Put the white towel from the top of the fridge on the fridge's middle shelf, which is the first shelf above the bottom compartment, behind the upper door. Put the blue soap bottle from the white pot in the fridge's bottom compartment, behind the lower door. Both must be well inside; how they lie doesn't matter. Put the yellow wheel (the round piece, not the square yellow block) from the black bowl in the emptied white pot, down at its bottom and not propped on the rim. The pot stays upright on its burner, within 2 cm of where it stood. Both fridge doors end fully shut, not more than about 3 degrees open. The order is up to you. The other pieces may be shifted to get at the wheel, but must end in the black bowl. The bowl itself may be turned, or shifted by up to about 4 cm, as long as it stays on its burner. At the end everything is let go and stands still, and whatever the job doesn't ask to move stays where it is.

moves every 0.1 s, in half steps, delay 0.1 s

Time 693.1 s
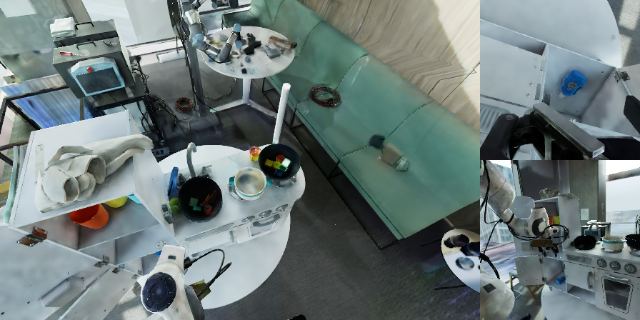C556 R444714278484596522420500441077e516609172

R613396527500522500500
R610396535500520500500
R612402545500518500500
R615408552499514498500
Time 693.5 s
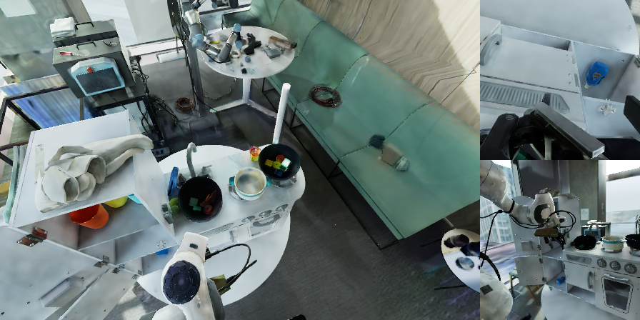C556 R460698284485596525412499452077e520610162

R606426551501508497500
R594442550501504497500
R584454545500502496500
R561470531
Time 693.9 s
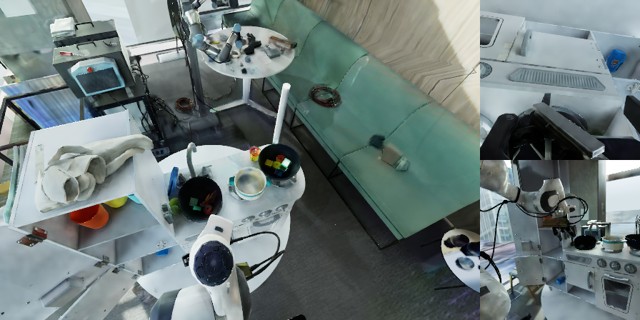C556 R475685292485595528409498458077e522610159

R560474536500498496492
R563476543500498496492
R573476552500498496495
R561484544498496494500
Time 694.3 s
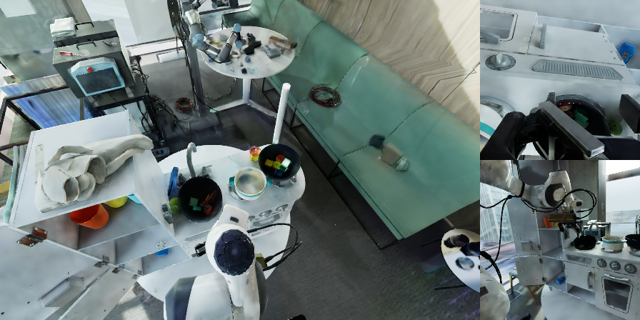C556 R484679297485594530409499459069e522610160

R561486548498496494496
R563486554498494496500
R573484561498494496500
R561490548498494496500
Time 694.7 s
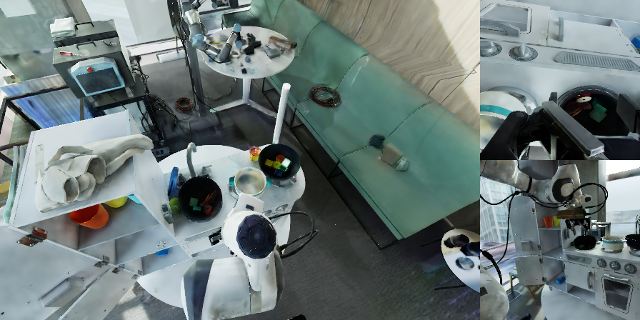C556 R493675304485594531409499459065e523609164

R560490551498492496500
R559490554499492498500
R566486559499492498500
R553490550498494501500
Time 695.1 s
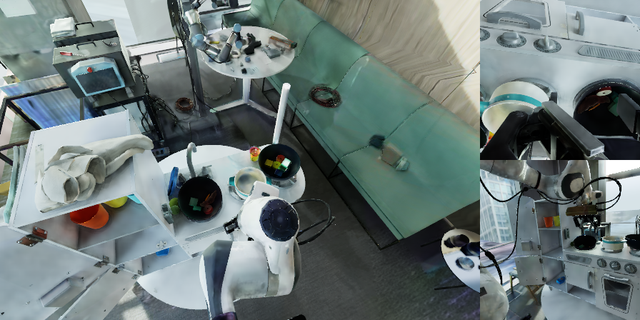C556 R502672311485593533410501457065e523609169

R554490553498492501492
R555488555498492501492
R563484563499492503494
R552490552499492503500
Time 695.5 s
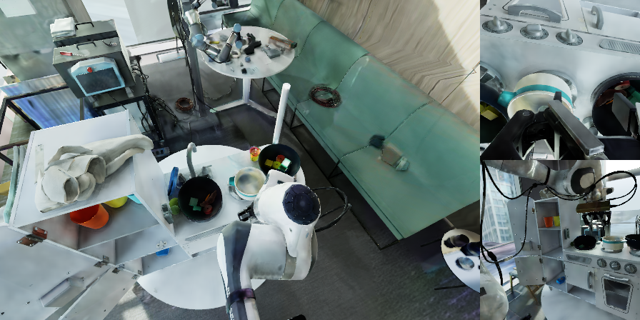C556 R512669318484593534410501456056e523609175

R552492558499490503495
R553494565500488500495
R557494574501486502500
R545498561500488500500
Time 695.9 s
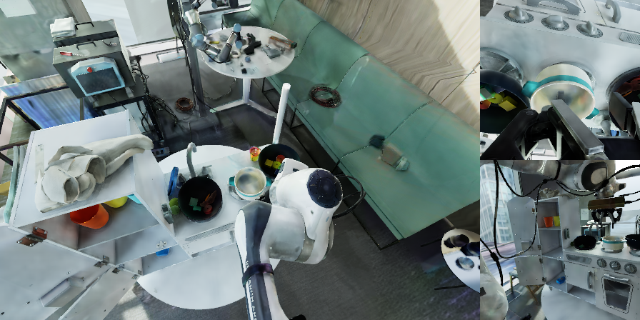C556 R520667326482592535412501453051e524609182

R544504569502486499500
R543506577503482501500
R547508587504478500500
R540510575503482501500
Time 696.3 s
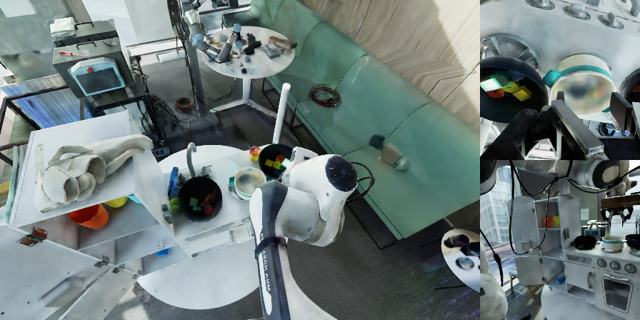C556 R527666334479591536415502448051e523610191

R535516581504478500500
R530520587504474500500
R531520595506470500500
R529520581504476498500
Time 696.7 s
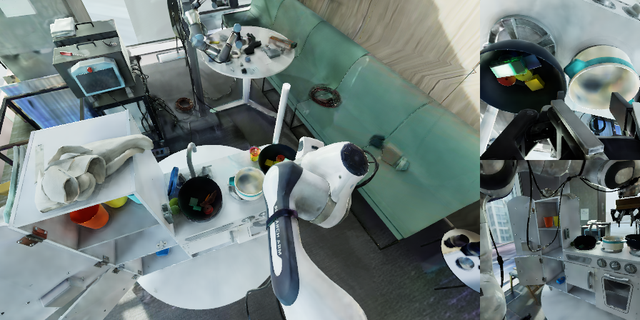C556 R532667345475589537420503440051e523613202

R527524586506474498500
R525526591508472499500
R526526600509468501500
R524524583506474500500
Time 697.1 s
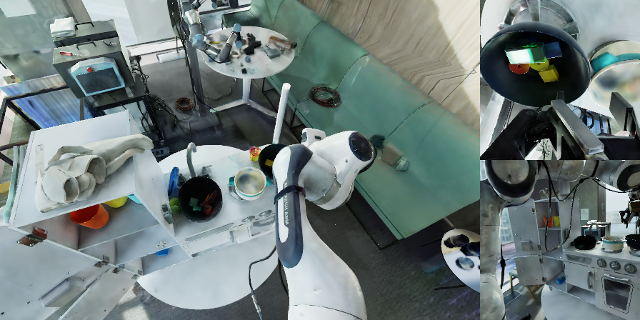C556 R536669355470588538428505431051e524618214

R515536583502476499500
R504544578500478500500
R499546576498478501500
R499544570498480501500
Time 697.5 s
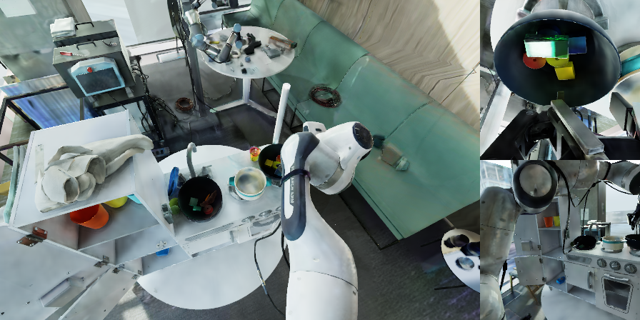C556 R538673365466587536436506424051e526626226

R501534554498486501500
R497530540496490502500
R493528529496492500500
R489524522494494500500
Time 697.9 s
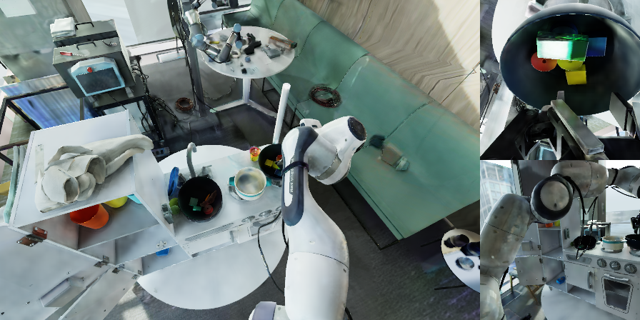C556 R538679371464588532440504420051e529635235

R488524518494496500500
R490524517494498500500
R491524515494500502500
R490524513494502502500
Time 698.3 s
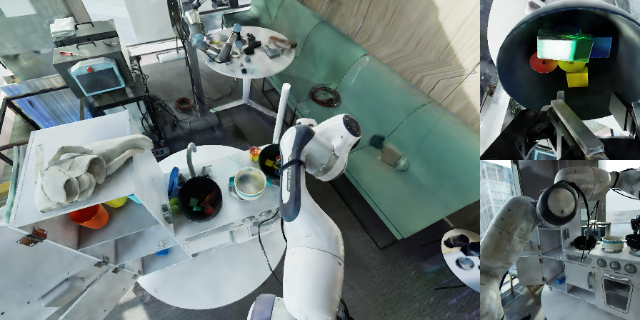C556 R537682373463588529442503418051e530639239

R492522512493502503500
R493516509494502502500
R495512509
R496508506
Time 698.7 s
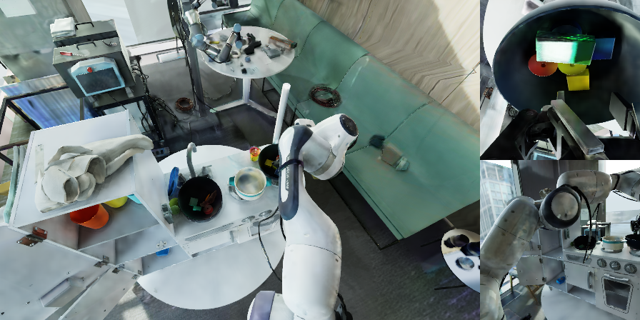C556 R536684374463589528442501418051e530641240

R495506504
R497506503
R497506503
R497506503
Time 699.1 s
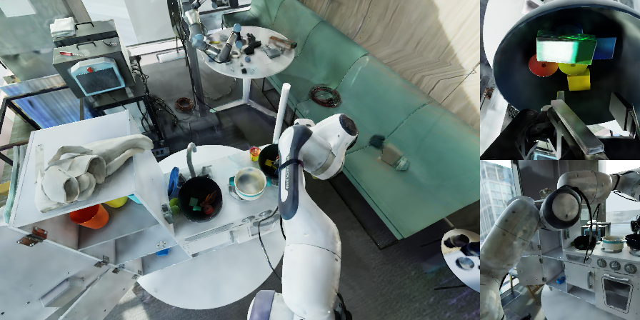C556 R536684374463589528442501419051e530642241

R499506503
R499502503
hold
hold
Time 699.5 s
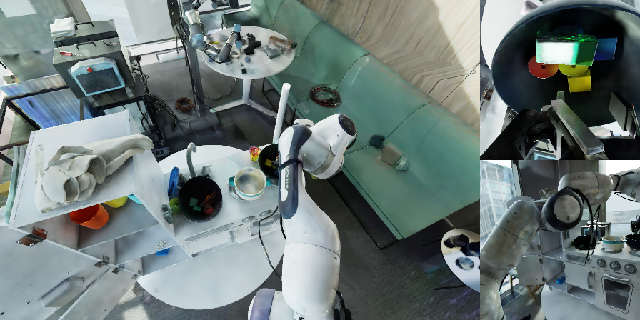C556 R536685375463589527442500419051e530643241

hold
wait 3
R490522506
R478542515
R472556522
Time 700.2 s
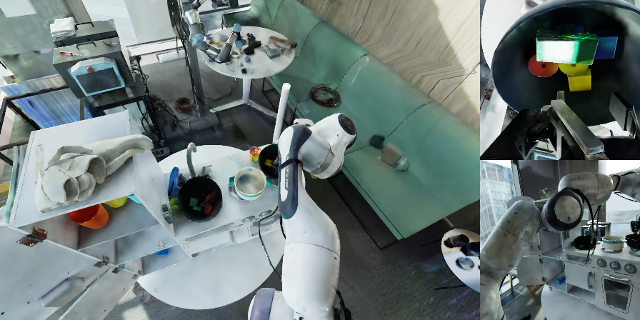C556 R535685375462589527442500419051e530643242

R470562527
R478554524
R482544520
R489534515503504497500
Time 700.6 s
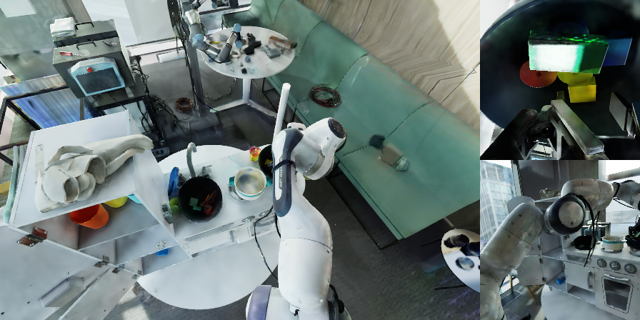C556 R531694378461589525442498418051e529646244

R492530512
R493520509
R496514506
R502508499
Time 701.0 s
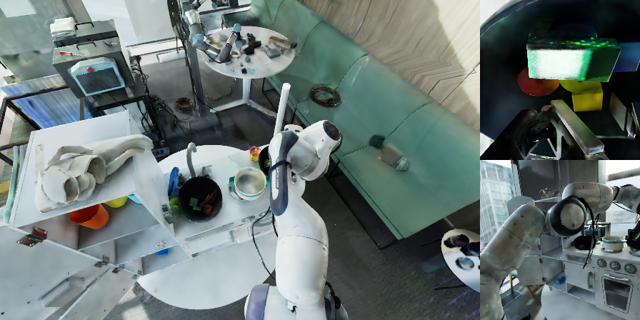C556 R530697379462589525442498419051e529648245

R510506494
R515504489
R520502485
R525500481
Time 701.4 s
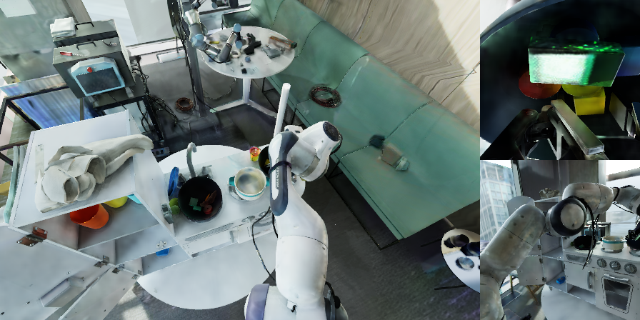C556 R531698379462589525441498419051e529648245

R526498479
R527496476504500498494
R525498477504498498494
R525498477506498498494
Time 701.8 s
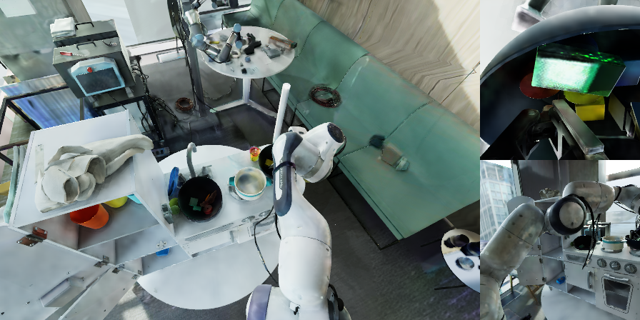C556 R534698378462589526440498420047e530646244

R525498477
R518500480
R510500483
R505500487504498498460
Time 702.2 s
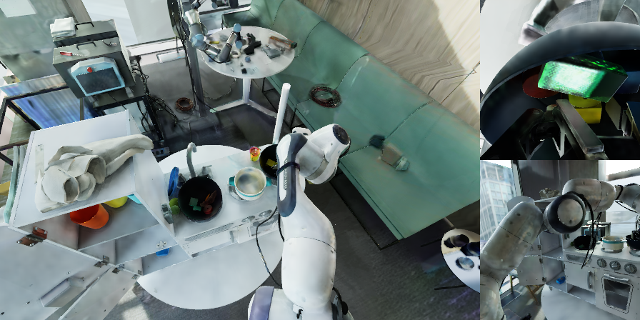C556 R537698376462589526440498420044e530645243

R504500488504498498460
R504500488504498498461
R501504487502498499464
R498512486499500498464
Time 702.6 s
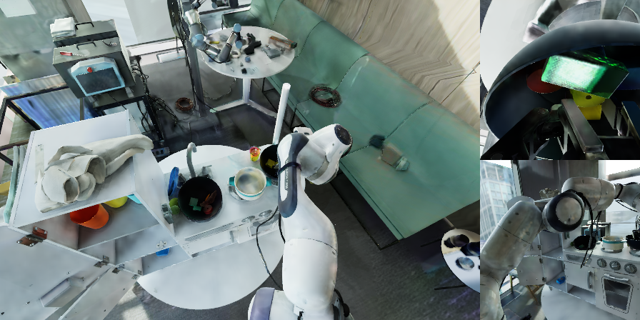C556 R538696376463589528441501419036e530643242

R497520488497500499464
R499522492
R500518496
R502512499
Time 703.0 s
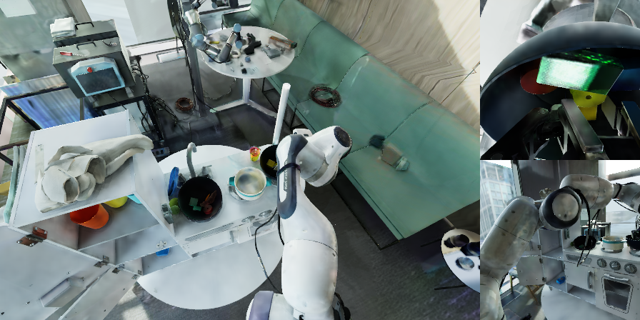C556 R537697375463589528441501419036e529641240

R503504501
R498492505
R493484509
R489462511
R486442514
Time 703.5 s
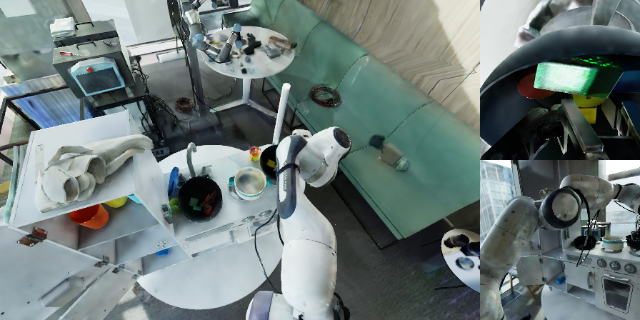C556 R537697375463589527441501419036e529641240

R488420512
R488406507
R496406500
R503412497
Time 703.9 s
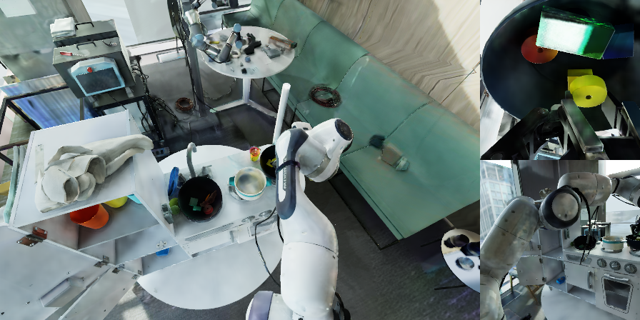C556 R534686375462588529442502419036e529641240

R510444498
R512472502497504497490e513526516
R510496504497504497490e511526517
R509506505495504498490
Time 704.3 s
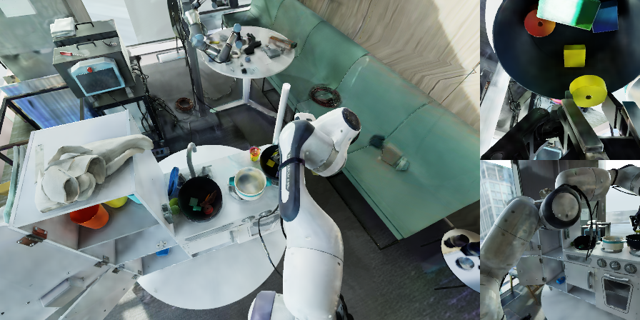C556 R534676374462587529442502419036e530641240

R507506506495502498490
R507504506495502498490
R507500506
R505490507
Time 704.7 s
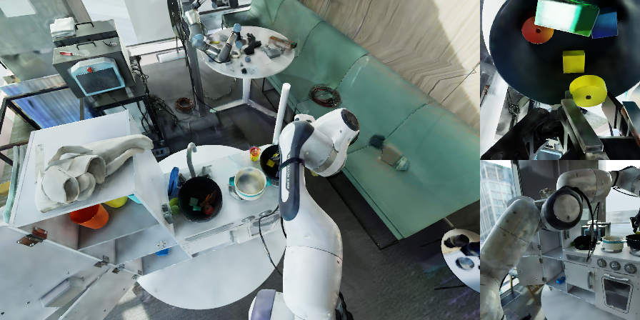C556 R534679374462588527441500419036e531642241

R500480506
R498476505
R497478503
R498488501
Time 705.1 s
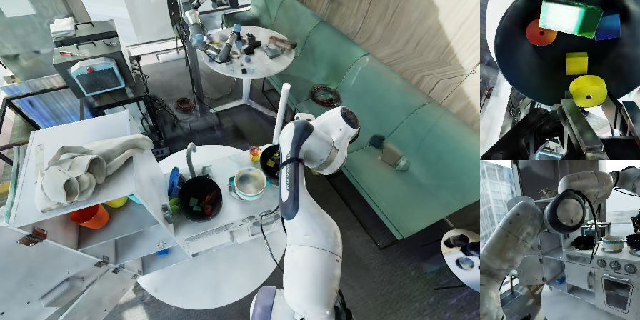C556 R535678375463589527441500419036e531645243

hold
R500504500
R500506500
hold
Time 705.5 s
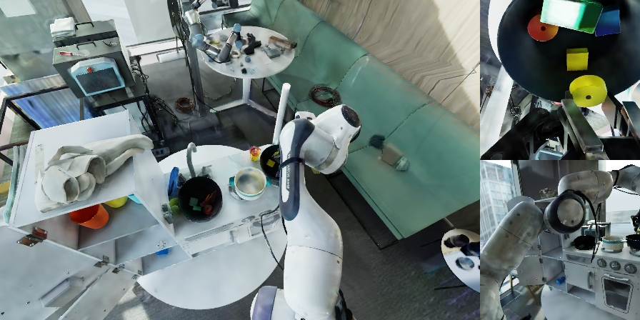C556 R535677375463589528441501419036e532645243

hold
hold
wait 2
R475496482500498494490
R451496464497494488490
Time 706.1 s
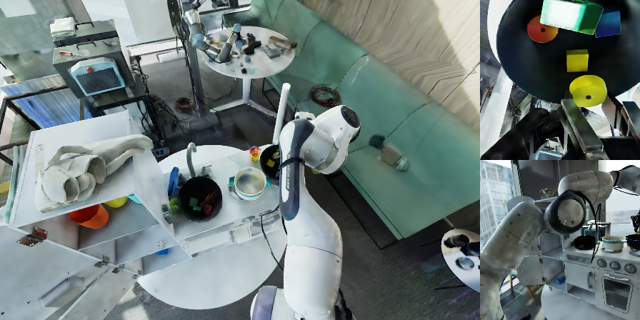C556 R535678375463589527441500419036e531645243

R450496462497494488490
R436492449496492486490
R437492437496492484490
R437496431495492483490
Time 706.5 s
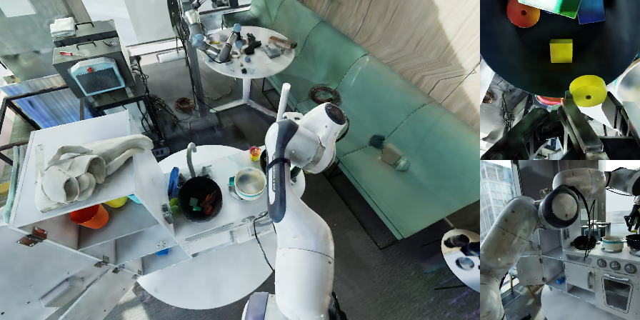C556 R526677372467591524445502417036e526640240

R432498424497492482490
R428500421497492482490
R432502420495494483490
R443528426496496486490
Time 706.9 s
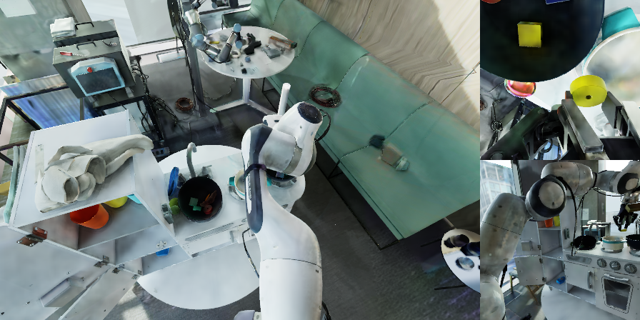C556 R515676365475595520451506413036e520631233

R456552436497498488490
R472560449497500493490
R488566460
R499562470
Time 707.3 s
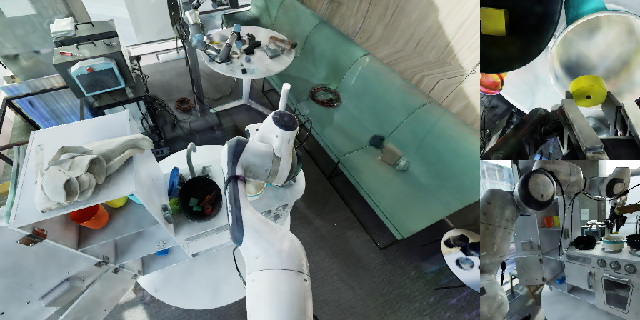C556 R506682358480596518454507411036e515626226

R505554476
R506546478
R505532481
R503524481
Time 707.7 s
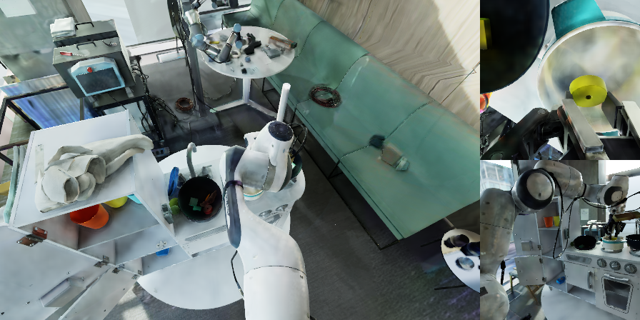C556 R506690357481597517453506412036e515625225

R503520481
R502518484
R502518484
R503518486
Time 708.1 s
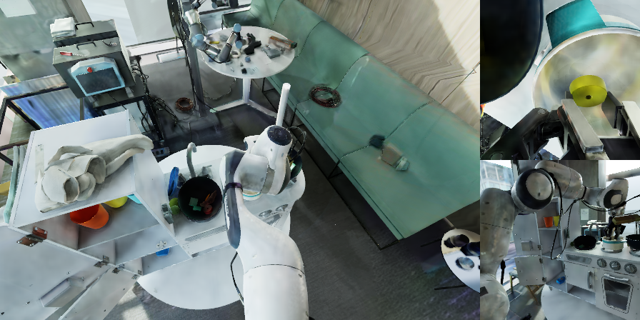C556 R506694357481597517452506412036e515625225

R503520486
R503514486
R503508486
R501502487
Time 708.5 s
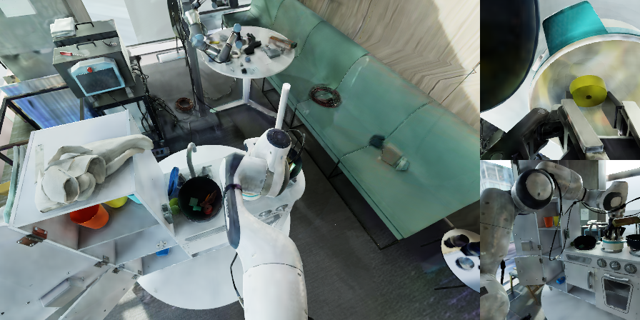C556 R506696356482597516452506412036e514625225

R501500487505498502514
R501500487503498501508
R501502487501500502508
R501502491
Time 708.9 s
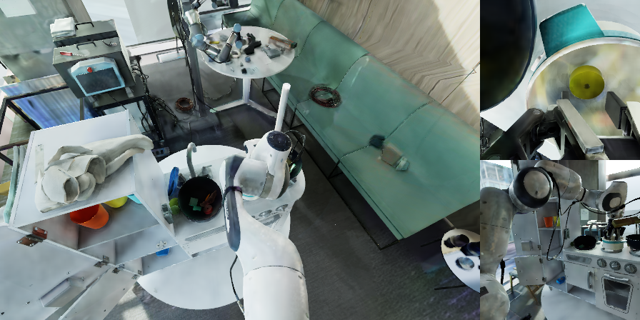C556 R506696355482597518453507412044e514624223

hold
hold
R498502505
R498500505
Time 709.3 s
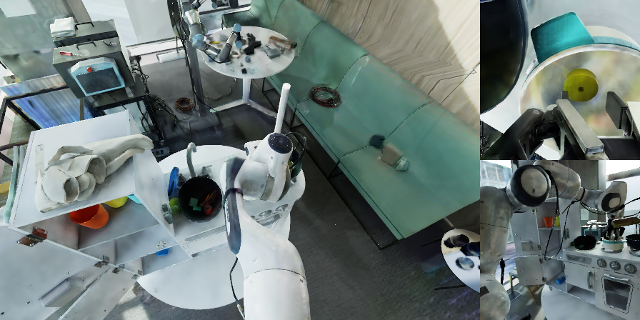C556 R506696354481597518453507412044e515623222

R499500507
R500500506
R500500506
R500500506
R500500506
R500500506
R500500506
R500500506
R500500504
R500502504
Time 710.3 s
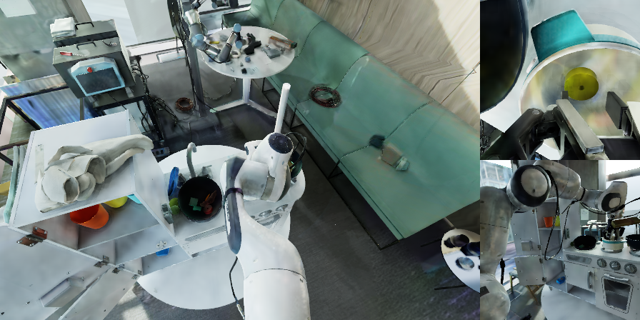C556 R506696354481596518453507412044e515623222

hold
hold
hold
hold
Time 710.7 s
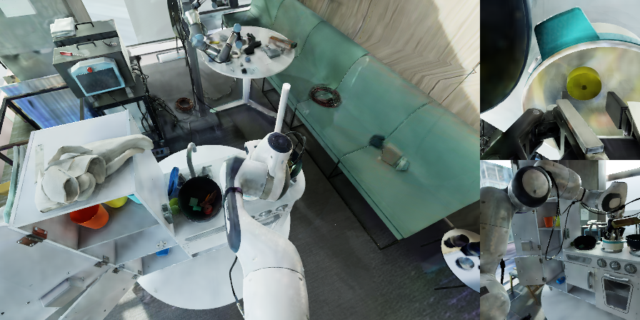C556 R506696355481596518453507412044e514623223

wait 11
R501462497
R501426497
R496382495504496500500
R492356492507496501500
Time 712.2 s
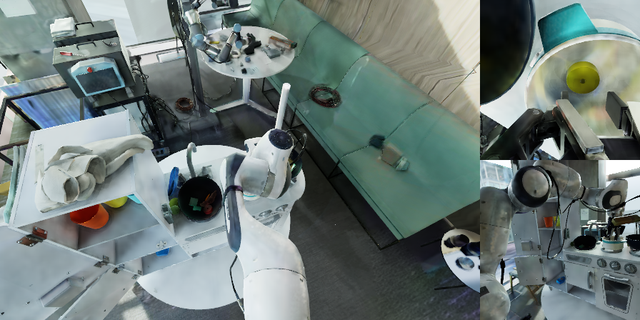C556 R506692355480596518454507412044e515623222

R479356476517486504506
R468366464524478505506
R456388451530470505508
R445406440534466508500
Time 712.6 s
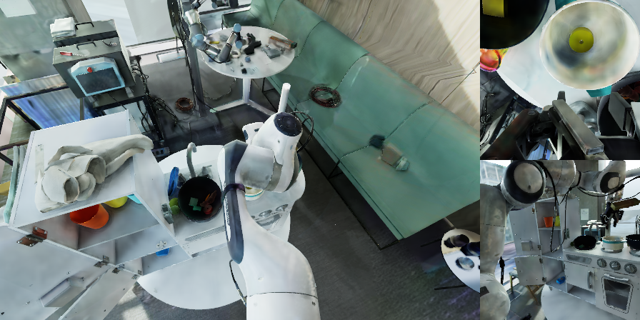C556 R503670354477594525460514409050e516620217

R442418438538464508507
R440426434539464510505
R442428433541464509508
R441428431541464509500
